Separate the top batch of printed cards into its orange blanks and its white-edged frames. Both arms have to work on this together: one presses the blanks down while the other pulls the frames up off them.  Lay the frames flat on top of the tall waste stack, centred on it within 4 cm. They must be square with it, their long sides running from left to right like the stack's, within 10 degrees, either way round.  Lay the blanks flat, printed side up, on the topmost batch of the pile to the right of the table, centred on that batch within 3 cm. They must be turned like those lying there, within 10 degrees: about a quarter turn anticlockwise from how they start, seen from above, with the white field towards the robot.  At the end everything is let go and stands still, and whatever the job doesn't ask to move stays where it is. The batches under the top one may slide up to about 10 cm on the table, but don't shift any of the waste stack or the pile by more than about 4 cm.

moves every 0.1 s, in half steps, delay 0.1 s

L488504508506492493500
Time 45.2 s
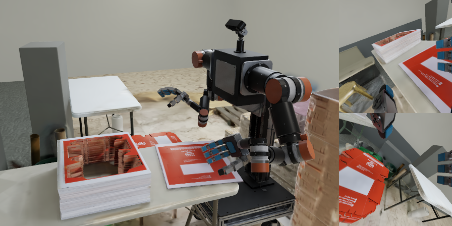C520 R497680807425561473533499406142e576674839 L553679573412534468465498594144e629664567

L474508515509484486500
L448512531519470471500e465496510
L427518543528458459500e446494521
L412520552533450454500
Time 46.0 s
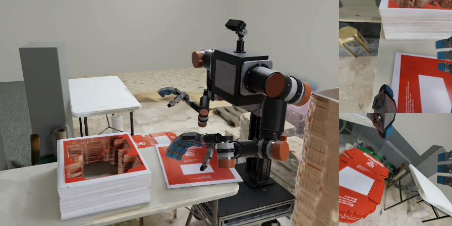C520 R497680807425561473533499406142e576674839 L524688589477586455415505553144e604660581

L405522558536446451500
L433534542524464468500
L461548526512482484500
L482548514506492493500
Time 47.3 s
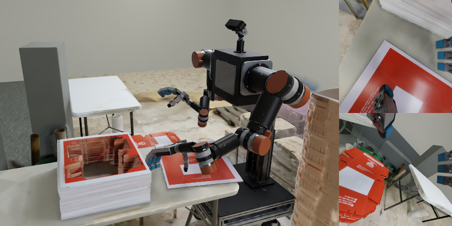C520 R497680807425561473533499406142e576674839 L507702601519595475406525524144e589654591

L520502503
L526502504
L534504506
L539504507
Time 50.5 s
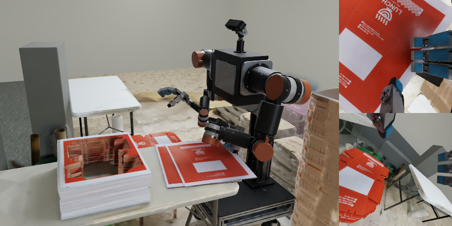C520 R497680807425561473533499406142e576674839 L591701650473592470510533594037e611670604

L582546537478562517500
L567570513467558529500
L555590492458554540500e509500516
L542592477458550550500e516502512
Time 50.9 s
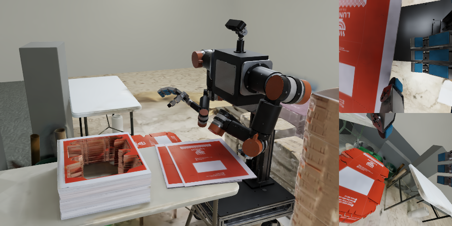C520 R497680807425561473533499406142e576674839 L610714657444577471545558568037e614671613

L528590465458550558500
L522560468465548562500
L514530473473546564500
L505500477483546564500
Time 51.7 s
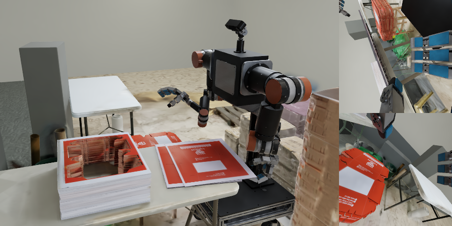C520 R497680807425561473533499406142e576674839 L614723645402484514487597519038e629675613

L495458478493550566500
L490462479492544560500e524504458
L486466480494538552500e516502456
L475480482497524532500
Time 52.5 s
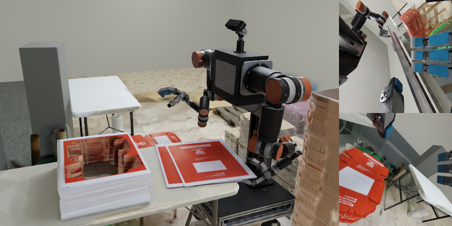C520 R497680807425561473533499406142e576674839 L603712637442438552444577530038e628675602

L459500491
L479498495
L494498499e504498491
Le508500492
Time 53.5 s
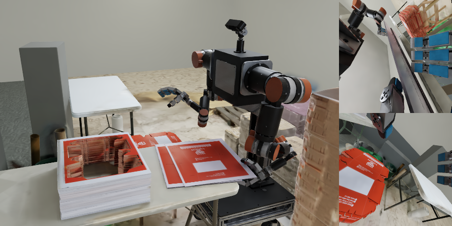C520 R497680807425561473533499406142e577674839 L596712636442437552443577529038e623673598

R510504467497482493500 L500500500500500500462
R519508437496466489500
R527510410493450484500e535484537
R534512387492436480500e525480551 L510500510500496500500
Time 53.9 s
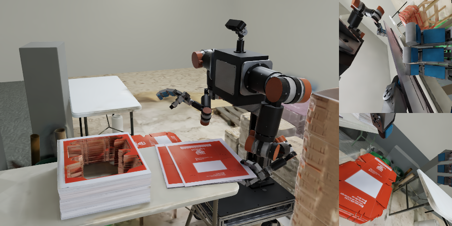C520 R500681796437564457552493415142e578673844 L596712636442438552444577529000e624673599

R539516374493428478500 L519500523500494500500
R540514370493426478500 L527500533500492500500
R540514370491426477500 L532500538500492500500
R538514369491426477500 L536500541500492500500
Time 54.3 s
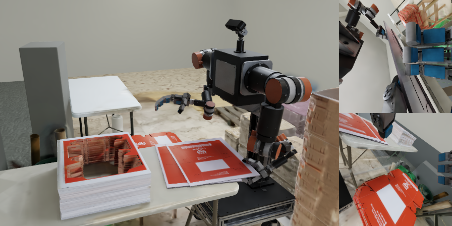C520 R508685768481568429586477454142e576669855 L600712641440438550442577526000e629675605

R536514369493426478500 L534500541500490500500e553508539
R542508372494426480500 L534500541502490500500e557504538
R545504377496426483500 L535502537500490498500
R554498387501424486500 L534502541500492498500
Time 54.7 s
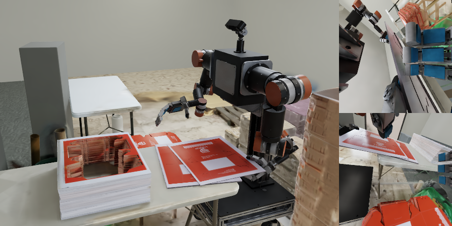C520 R518688739534562430591460509142e558667858 L608712650437437545440577523000e639676614

R563494395506422491500 L534500541500492500500
R575486404511422496500 L531498536500492500500
R582480410516422502500 L526500531500492500500e548490533
R595470417517420506500 L514500518e536494512
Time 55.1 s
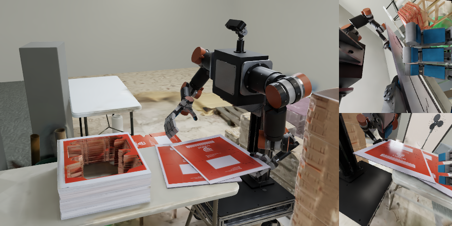C520 R534687717571562467568451555142e533662847 L614712658434437541439577519000e647676623

R604464423518420510500 L506502501
R607464428520420511500
R604466429520420513500
R576490444512442509500
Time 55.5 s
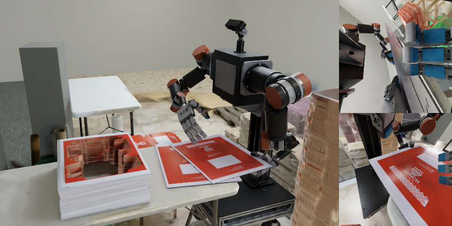C520 R557681701570567523529443577142e511650819 L615712659433437540439577518000e652675625

R553512455507466504500 Le513500489
R531526472504486501500 Le517498488
R512532484
R503520495
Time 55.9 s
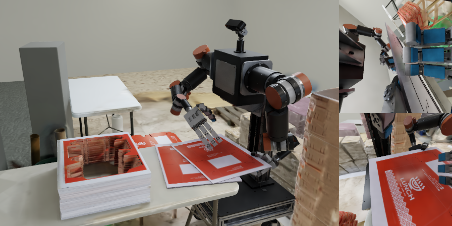C520 R566684693560568541514440579142e515648798 L615712659433437540439577518000e653675624

R502504498
hold
hold
hold
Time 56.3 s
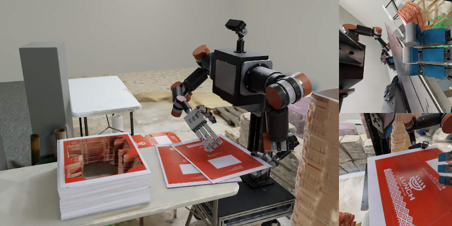C520 R567685693561568541514440579142e517650798 L615712659433437540439577518000e653675624

hold
hold
R500504498
R500510498
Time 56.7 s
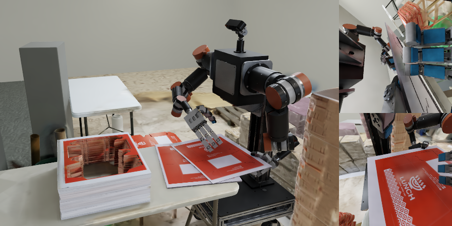C520 R567686692561568541514440579142e517650798 L615712659433437540439577518000e654675624

R502512500
R502510500
R500510500
R500512500
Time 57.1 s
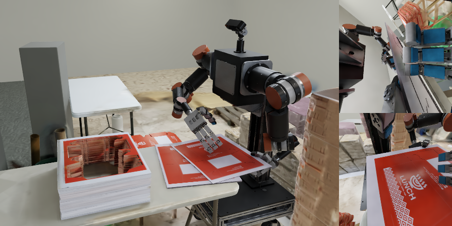C520 R567688692561568541514440579142e519652797 L615712659433437540439577518000e654675624

R500506500
hold
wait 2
L500498500504500491500
L500494500508500483500
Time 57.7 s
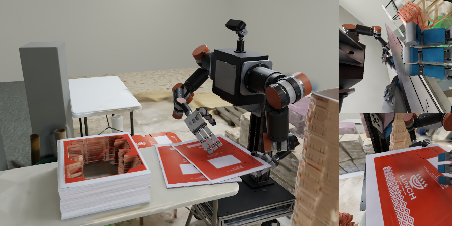C520 R567689692561568541514440579142e519653797 L615712659432438540440578518000e653675623

L500492498511500480500
L500492498512500476500
L498484498514500476500
L498476498514500476500e496502462
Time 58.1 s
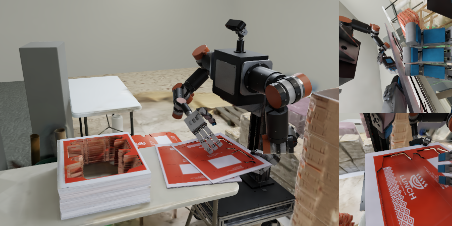C520 R567689692561568541514440579142e519653797 L616710659423447536454585525000e651676617

L497464497508500483500e502500474
L495454495504498493500
L495450497
L492448498
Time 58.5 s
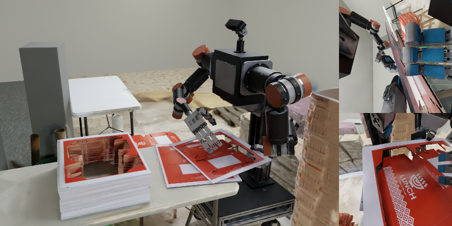C520 R567689692561568541514440579142e519653797 L615703658418454534462588529000e650676612

L492452498499500506500
L495456497495500511500e519498498
L498464500493500515500e530496495
L502474498492500517500
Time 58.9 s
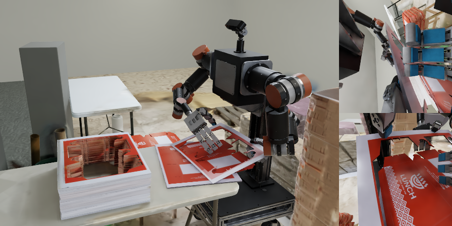C520 R567689692561568541514440579142e519653797 L613693658420451535458587527000e650676613

L502476500492500519500
L500476500491500521500
L502480500491500521500e530494495
L502482502492500519500e537494492
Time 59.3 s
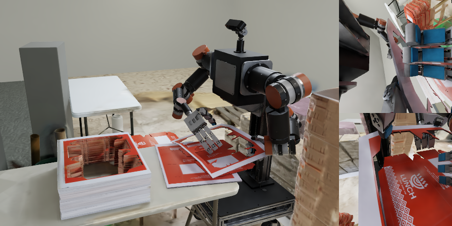C520 R567689692561568541514440579142e519653797 L613686658429441538444580521000e653676614

L502492498494500507500
hold
hold
hold
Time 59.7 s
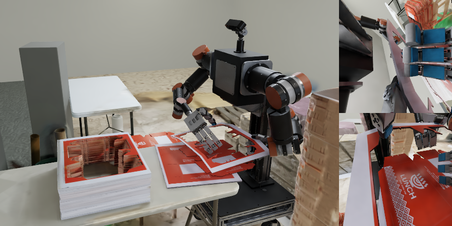C520 R567689692561568541514440579142e519652798 L614685658432438540440578519000e657675613

hold
R499484504498500500460
R499468506496500499460
R498436510490500498460
R496410516485500494460 Le520494492
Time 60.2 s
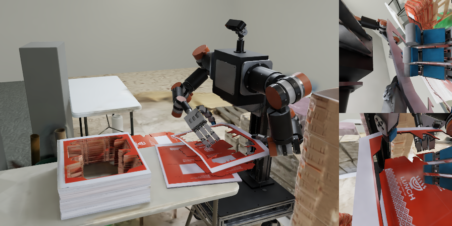C520 R567683693562568539513442580072e517651799 L614685658432438540440578519000e657675613

R490396524483500494492 Le525494491
R487388530483500494488
R463414555487502493492
R442440581494504490500
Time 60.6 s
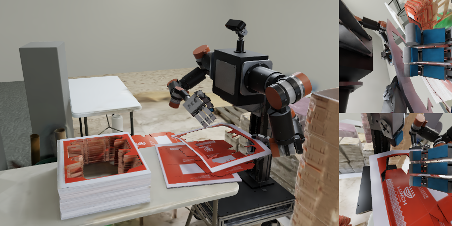C520 R565662700565569531510451587032e510647809 L614685658432439540440578519000e660674612

R429454597499506487500 L502488500502500502500
R421460603499506487500 L506478501501498504500e526494496
R421466603499508487500 L510458500503498507500e531492499
R425468602501508488500 L515440499504498509500
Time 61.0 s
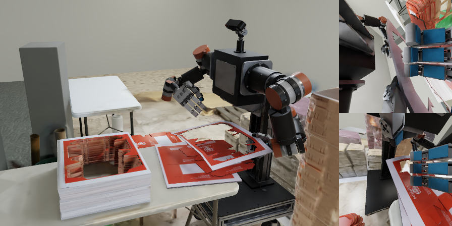C520 R550652721572563528509452587035e507646830 L614681658434436539438576519000e662674612

R437484588504512482500 L500432498503498513500
R448498576507518479500e538512585 L487430493503498515500
R466520560510524474500 L441454478500498516500e481504475
R480538543513530470500 L399480467494496517500e451510456
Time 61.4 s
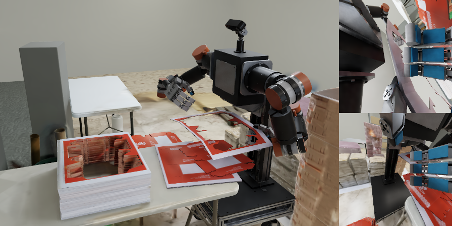C520 R538649739583551521511447584035e513647849 L612667657440429537431569520000e661674611

R499562524519534463500 L377492455490496516500
R511578513522538458500 L367494453492496519500
R531598497527544453500 L363494452492496519500
R543614483530550449500 L363494454490496516500
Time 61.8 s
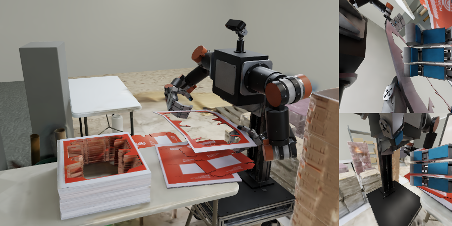C520 R538663742597523501516432571035e528652863 L586666648448425540423562515000e645675601

R552622477532550448500 L366490451490496516500
R555624474533550446500 L368488447493498515500e395470449
R556624472530550447500 L369482445494500509500e397458446
R556622472530552447500 L371474446494500507500
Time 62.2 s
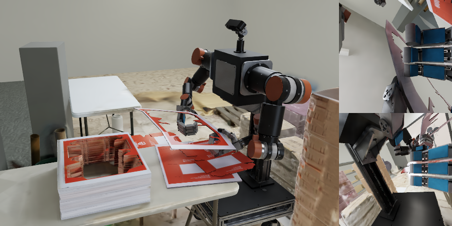C520 R547690737592488463508412547035e545659866 L557665638454423543417555510000e624670591

R562612469527550447500 L376472439497500505500
R567600466522550448500 L379468437498502502500
R579570461511550451500 L381462436498502498500e432428439
R588542456500548455500 L384458433499504496500e436420440
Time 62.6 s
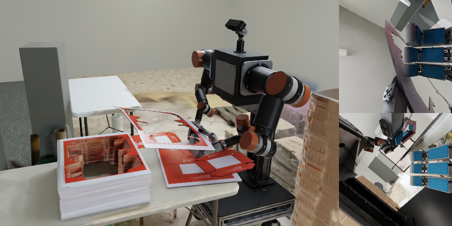C520 R559713730561467428487406531035e567668857 L531660626455423545417555511000e609659579

R601514453489546459500e644496436 L384452433501506494500
R610490449479546465500 L387450429502504492500
R604484448480542471500 L389446428502504490500
R592482447481536475500 L388446425504506491500
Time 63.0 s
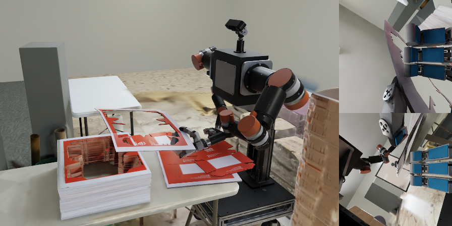C520 R580715720518446418474417549035e595668843 L506652613451426547422561515000e599641567

R553484448487522485500 L390444426504506491500
R520490449493510494500 L392444426502504490500
R492496447497506497500 L411464441505502489500
R478498442 L431484451507502487500
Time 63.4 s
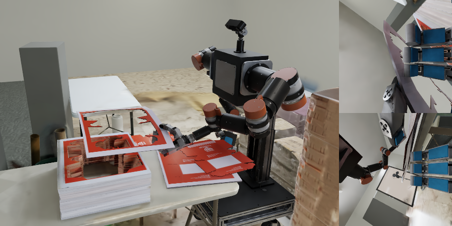C520 R589712709500439421474424559036e602667829 L484643598446430547430568520000e594625561

R476498451 L461524473509502479500e502504498
R480498461 L483554486510500474500e508526502
R490500479e479510483 L494572490512498474500
R497498495e480510497 L497574493510500476500
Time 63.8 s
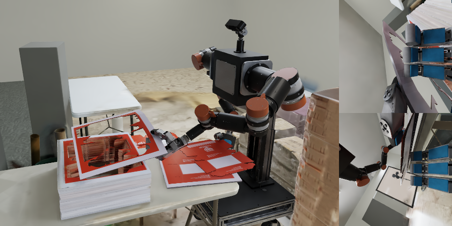C520 R585712700499438421474424560036e601667820 L476651594434438543443578525000e593624561

L499576496509500477500
L497576495508498481500e505542515
L497570497506500483500e506546518
L499568494507500485500
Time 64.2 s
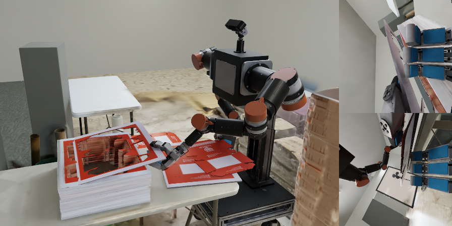C520 R585712700500438421474424560036e599668820 L476668594425448540457585530000e593628563

L499546496504500491500
L499530496503498495500
Re485506501 L497512495
Re485506501 L499500496
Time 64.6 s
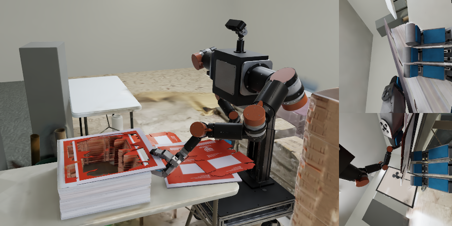C520 R585712700499438421474424560036e598668820 L476677593421452538463587533000e593632566

L499496496
L499498496
L499498496
L498498498
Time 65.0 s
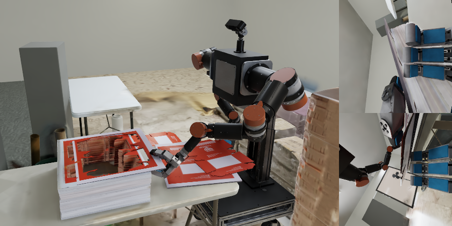C520 R585712700500438421474424560036e597669820 L476677593421452538463587533000e593632566

L498498498
hold
hold
hold
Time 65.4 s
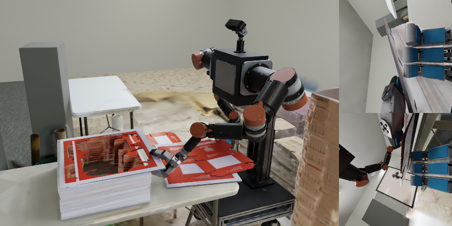C520 R585712700500438421474424560036e597669820 L476677593421452538463587533000e593632566

hold
R500502500500500500464 L506500501500500500528
R500504500500500500463 L511500505500500500528
L523498509498500498517
R500502500 L534496512
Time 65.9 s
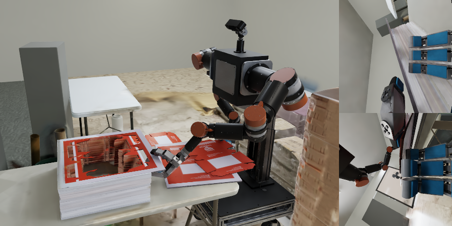C520 R585712700500438421474424560000e596669820 L478677594421452537463587533026e594632565

R497502514500494500500 L543492518502500500500
R494502527500490502500e475512539 L550492522502496500500
R485504550503484505500e462514567 L535486526511480496500e498522516
R481502563505476507500 L518480531520464494500e473530547
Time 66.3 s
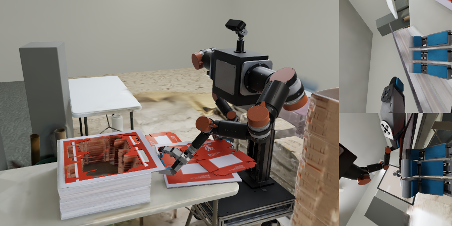C520 R584712704506439421472423558000e593671826 L487675597418452532462586533027e596633564

R471504571503476507500 L506478536524456495500
R469504573504472509500 L499476539526454494500
R455504555505466515500 L499476541526454494500
R440502538506462520500 L499474539526454494500
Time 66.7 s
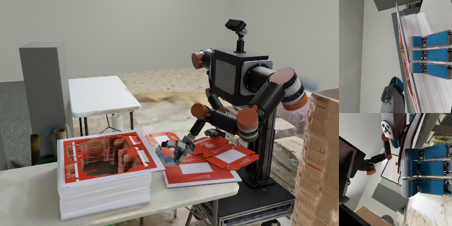C520 R579713718528442423466419548000e580671844 L488671603412454493454582534027e587637577

R432500517504460519500 L499482531520466494500
R429500504500458516500 L497486522513478497500
R442500503499466512500 L498492510506490499500
R455500506500478508500 L499498504
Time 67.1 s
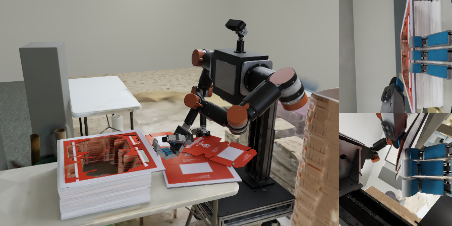C520 R566713721556449435463414536000e555671849 L488667608415459467449579533028e579636591

R479500503501490504500
R492502500
hold
hold
